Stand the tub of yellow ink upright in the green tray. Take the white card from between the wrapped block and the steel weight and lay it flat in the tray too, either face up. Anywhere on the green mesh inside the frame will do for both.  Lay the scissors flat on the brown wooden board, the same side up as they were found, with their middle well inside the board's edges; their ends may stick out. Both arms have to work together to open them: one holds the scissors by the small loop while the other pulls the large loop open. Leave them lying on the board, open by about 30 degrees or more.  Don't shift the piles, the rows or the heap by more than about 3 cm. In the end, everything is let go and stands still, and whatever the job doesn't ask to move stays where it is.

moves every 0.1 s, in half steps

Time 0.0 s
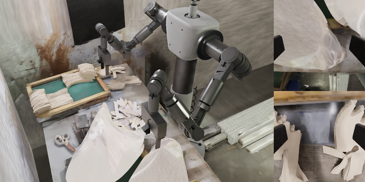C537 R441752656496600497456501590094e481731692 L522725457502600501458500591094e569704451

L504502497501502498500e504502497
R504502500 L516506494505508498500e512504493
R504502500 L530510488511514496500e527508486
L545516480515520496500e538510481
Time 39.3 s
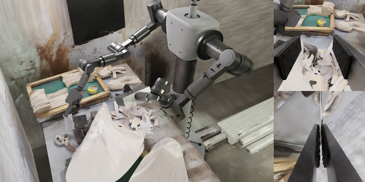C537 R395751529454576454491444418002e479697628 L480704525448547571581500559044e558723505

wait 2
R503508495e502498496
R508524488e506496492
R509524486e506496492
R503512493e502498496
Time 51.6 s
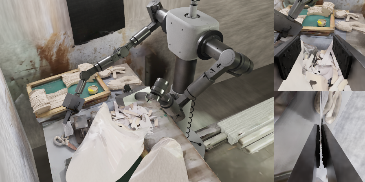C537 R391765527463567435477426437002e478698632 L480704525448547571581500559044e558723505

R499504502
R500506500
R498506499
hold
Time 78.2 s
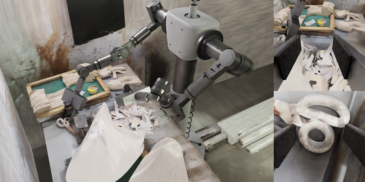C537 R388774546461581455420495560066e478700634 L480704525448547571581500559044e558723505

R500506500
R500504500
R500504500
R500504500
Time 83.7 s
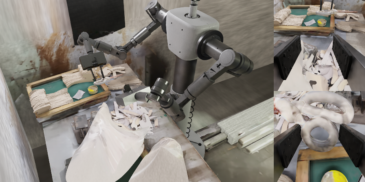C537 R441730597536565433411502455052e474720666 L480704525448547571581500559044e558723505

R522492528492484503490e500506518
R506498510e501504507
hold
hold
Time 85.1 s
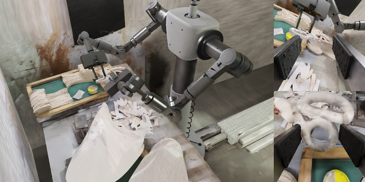C537 R443729599538564433413500451052e474721668 L467698562474530592573445539044e553716497

L464522607534498430500e475466468
L459544589528490423500e477468469
L453558566524484423500e480468473
L449572542520478427500e481470475
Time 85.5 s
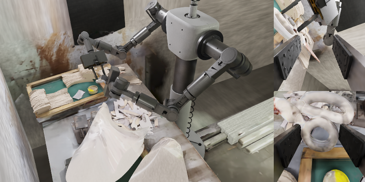C537 R443729599538564433413500451052e474721668 L457708580480522595525407527044e548710491

L449576522516476434500e486474478
L454574507511476445500e488478483
L464560496506480461500e491484487
L480538495502490479500e494490495
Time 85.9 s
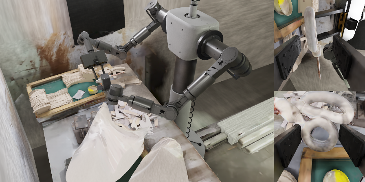C537 R443729599538564433413500451052e474721668 L449723581474524593486403521044e546706487

L493512497501496494500e496496498
hold
hold
hold
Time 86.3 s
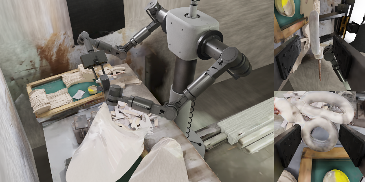C537 R443729599538564433413500451052e474721668 L448723581473524593485403520044e545705487

hold
L495504511
L491508522
L494506522
L494506522
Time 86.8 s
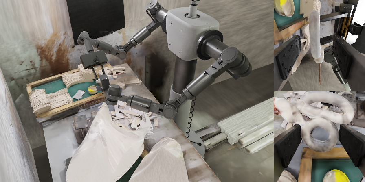C537 R443729599538564433413500451052e474721668 L447725584473524593484403520044e544705490

L493508523
L495506520e488486507
L495506520e487484505
L492506521
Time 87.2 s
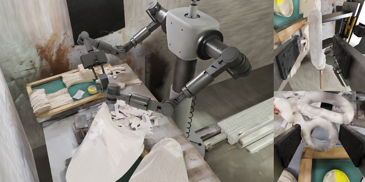C537 R443729599538564433413500451052e474721668 L446727589473524593484403520044e542703492

L493506519
L497504512
L500502504501500498460
L499500502501500498460
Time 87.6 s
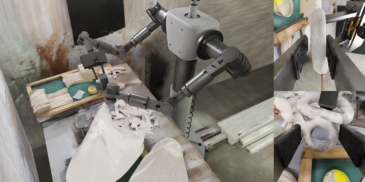C537 R443729599538564433413500451052e474721668 L445728591473524593484403520024e541702494

L500500500500500500476
L500500500500500500484
L500500500500500500484
L500500500500500500484
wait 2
L504498495496486503490
L509496491495472506490
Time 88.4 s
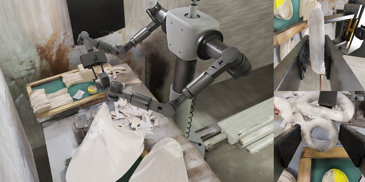C537 R442729600538564432413500451052e474720669 L445726590465525590483404520017e544705490

L507504490497480505490
L507506490496484505490
L509498491496478505490
L509500491495478506490e535530477
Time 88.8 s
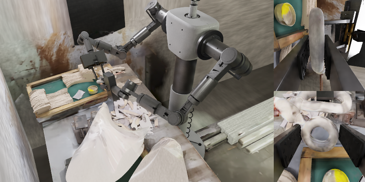C537 R442729599538564433413500451052e474720669 L447726589451526583483403520017e552710480

L508500493495480506490e540548504
L507500495497482505490
L508500497497484505490
L506500496496486505490e549572564
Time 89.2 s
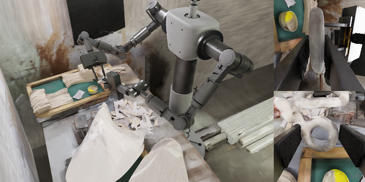C537 R442729599538564433413500451052e474721669 L448726587439526575483403520017e561721484

L506502496496486505490e552570576
L506502501498486504490
L504500500498488504490
L507500499499490502490
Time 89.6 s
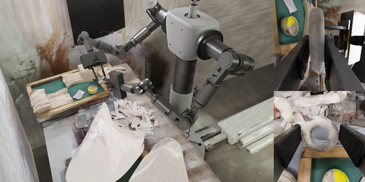C537 R442729599538564433413500451052e474721669 L449725587432525568484403520017e569732497

L505500498499490502490e527528549
L503500499497490501490e527524549
L503500499499494502490
L504500500499494502490
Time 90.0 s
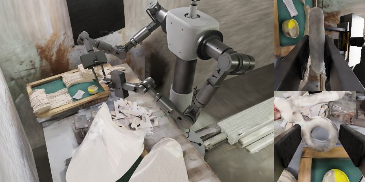C537 R442729599538564433413500451052e474721669 L450725587427525564484403520017e574736505

L504500500497492501490
L504500500499492502490
L504500500498492504490
L504500500499490502490
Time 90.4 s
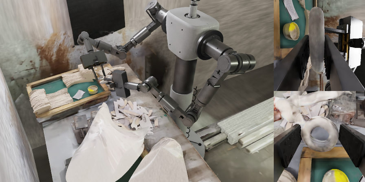C537 R442729599538564433413500451052e474721669 L451725586423525558484403520017e578739511

L503500499499490502490
L504500500497492501490e516508521
L504500500497494501490e509504509
hold
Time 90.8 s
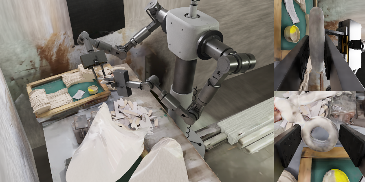C537 R442729599538564433413500451052e474721669 L452725586419525554484403520017e581741516

hold
hold
hold
R500500500500500500515
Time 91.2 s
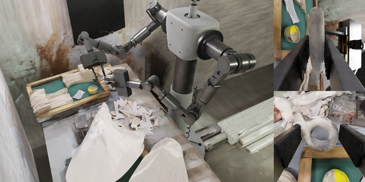C537 R442729599538564433413500451054e474721669 L452725586419525554484403520017e581741516

R500500500499500502515
R500500500499500502509
hold
hold
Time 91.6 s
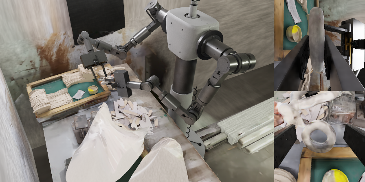C537 R442729599537564433413499451067e474720668 L452726586420526554483404521017e582741517

hold
R500502500512498508500
R500504500524496518500
R500502500527496522500
R500502500528496520500
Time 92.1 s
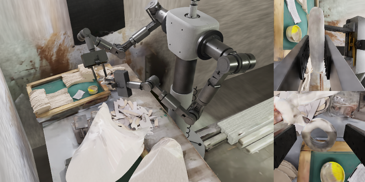C537 R443729599530578445414497448067e472717666 L452726586420526554483404521017e582741517

R498502499528496520500
R498502499527496522500
R500502500527496522500
R499502502527496522500
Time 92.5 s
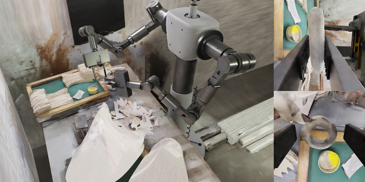C537 R443730600518591464417495445067e469713661 L452726586420526554483404521017e582741517

R498502499527496522500
R498502499528496520500
R500502500528496520500
R500500500527496522500
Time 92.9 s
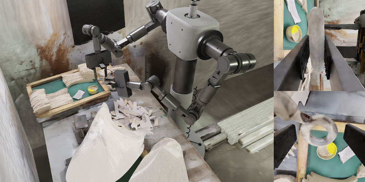C537 R442731600504599485419494441067e467708656 L452726586420526554483404521017e582741517

R498500499527496522500
R498500499528496520500
R500500500516496512460
R501500498503498504460
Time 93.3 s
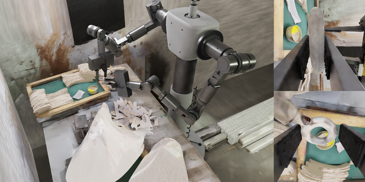C537 R442730599492600500422494438052e466705651 L452726586419526554483404521017e582741517

R500500500500500500460
R500500500500500500460
R500500500500500500460
hold
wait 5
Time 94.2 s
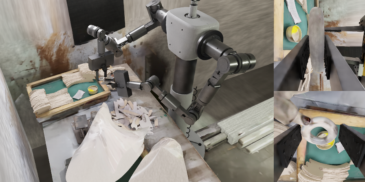C537 R442730599492600500422494438052e466705651 L452726586420526554483404521017e582741517

R500500500500500500514
R500500500500500500509
hold
hold
